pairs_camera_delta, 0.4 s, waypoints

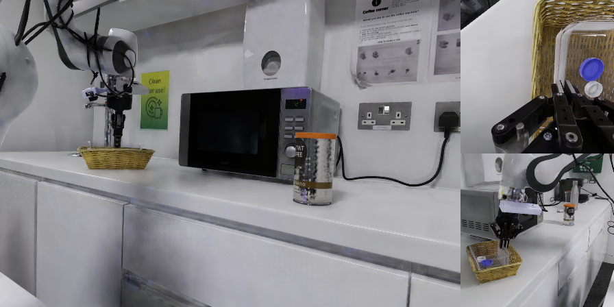R -364 -31 941, -14 96 23, -36 -27 90, 8. Camera 116, 5 -100 -5

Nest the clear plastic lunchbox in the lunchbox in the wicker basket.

position x=+2 y=+5 z=+0 rotation rx=+0.5 ry=+0.6 rz=-1.4 grip=-8
